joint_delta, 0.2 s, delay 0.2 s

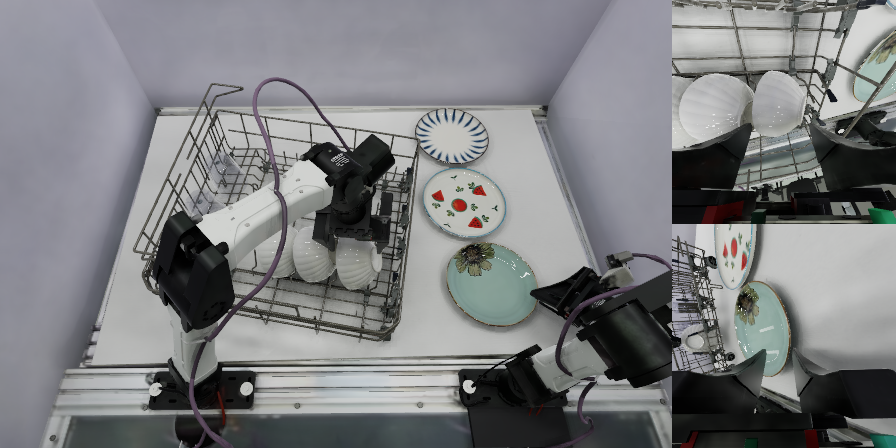R joints -67 85 35 -46 -55 -39, 176 -399 48, 72 37 -58, -20 -70 -69, 41. L joints -47 110 101 -67 1 -39, 251 2 147, 14 -19 -97, -16 -97 17, 88. Camera -111 44 856, 50 0 -87, -1 -100 0

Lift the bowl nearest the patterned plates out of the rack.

R500500500500500500501 L488517506502500483501
